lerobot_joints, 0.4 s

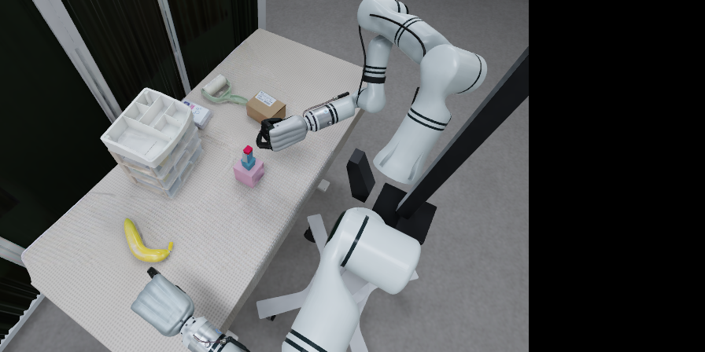R joints 53 -78 -11 -111 -84 69 -109, 370 -67 188, 77 -6 -63, 6 100 -1, 14, tips -14 96 110, -33 113 138, -33 83 87, -45 85 69, -60 80 59. L joints 1 -67 -5 -92 94 86 5, 303 403 181, 50 -31 -81, 85 1 53, 38, tips -11 93 121, 6 125 147, 14 81 85, 30 86 76, 47 83 69. Camera 31 413 915, 29 -42 -86, -83 -56 0
{"right_j1.pos": 53.1, "right_j2.pos": -78.0, "right_j3.pos": -11.0, "right_j4.pos": -111.4, "right_j5.pos": -83.9, "right_j6.pos": 69.1, "right_j7.pos": -109.1, "right_grip.pos": 13, "right_thumb_x.pos": -14.1, "right_thumb_y.pos": 96.2, "right_thumb_z.pos": 110.3, "right_index_x.pos": -33.3, "right_index_y.pos": 112.6, "right_index_z.pos": 138.5, "right_middle_x.pos": -33.0, "right_middle_y.pos": 82.5, "right_middle_z.pos": 87.4, "right_ring_x.pos": -44.7, "right_ring_y.pos": 84.7, "right_ring_z.pos": 69.1, "right_little_x.pos": -60.3, "right_little_y.pos": 79.5, "right_little_z.pos": 59.3, "left_j1.pos": 1.3, "left_j2.pos": -66.6, "left_j3.pos": -5.3, "left_j4.pos": -91.6, "left_j5.pos": 93.8, "left_j6.pos": 86.1, "left_j7.pos": 5.1, "left_grip.pos": 36, "left_thumb_x.pos": -10.8, "left_thumb_y.pos": 92.8, "left_thumb_z.pos": 120.5, "left_index_x.pos": 5.9, "left_index_y.pos": 124.8, "left_index_z.pos": 147.4, "left_middle_x.pos": 13.7, "left_middle_y.pos": 81.2, "left_middle_z.pos": 84.9, "left_ring_x.pos": 30.1, "left_ring_y.pos": 85.6, "left_ring_z.pos": 76.0, "left_little_x.pos": 46.7, "left_little_y.pos": 83.4, "left_little_z.pos": 69.4}

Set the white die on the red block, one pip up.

{"right_j1.pos": 52.9, "right_j2.pos": -86.9, "right_j3.pos": -9.5, "right_j4.pos": -102.5, "right_j5.pos": -87.3, "right_j6.pos": 71.6, "right_j7.pos": -115.8, "right_grip.pos": 0, "right_thumb_x.pos": -14.1, "right_thumb_y.pos": 96.2, "right_thumb_z.pos": 110.3, "right_index_x.pos": -33.3, "right_index_y.pos": 112.5, "right_index_z.pos": 138.4, "right_middle_x.pos": -33.0, "right_middle_y.pos": 82.5, "right_middle_z.pos": 87.4, "right_ring_x.pos": -44.7, "right_ring_y.pos": 84.7, "right_ring_z.pos": 69.1, "right_little_x.pos": -60.2, "right_little_y.pos": 79.5, "right_little_z.pos": 59.3, "left_j1.pos": 1.3, "left_j2.pos": -66.6, "left_j3.pos": -5.3, "left_j4.pos": -91.6, "left_j5.pos": 93.8, "left_j6.pos": 86.1, "left_j7.pos": 5.1, "left_grip.pos": 41, "left_thumb_x.pos": -10.8, "left_thumb_y.pos": 92.9, "left_thumb_z.pos": 120.3, "left_index_x.pos": 5.9, "left_index_y.pos": 124.3, "left_index_z.pos": 147.3, "left_middle_x.pos": 13.7, "left_middle_y.pos": 81.2, "left_middle_z.pos": 84.9, "left_ring_x.pos": 30.1, "left_ring_y.pos": 85.6, "left_ring_z.pos": 76.0, "left_little_x.pos": 46.7, "left_little_y.pos": 83.4, "left_little_z.pos": 69.4}
